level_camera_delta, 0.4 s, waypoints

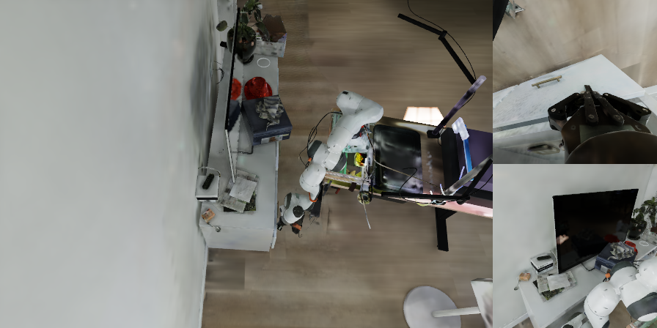R 218 2076 728, -25 96 10, -42 -1 -91, 2. Camera 2320, 0 87 50, 100 0 0

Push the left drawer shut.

R500493490501500504501
